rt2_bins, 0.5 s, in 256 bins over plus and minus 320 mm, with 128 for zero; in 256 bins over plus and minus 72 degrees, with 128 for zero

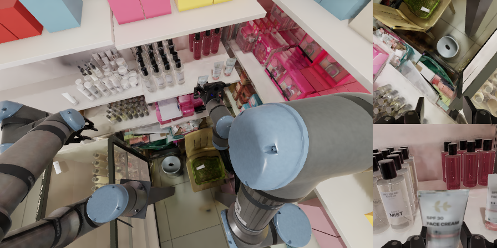R 552 -6 93, 90 32 -29, 31 -95 -8, 43. L 279 547 2, 13 -21 -97, -82 53 -22, 51. Camera 76 2 650, 41 9 -91, 9 -99 -6

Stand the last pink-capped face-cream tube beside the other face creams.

0 154 131 123 125 131 125 246 110 177 108 140 125 118 106
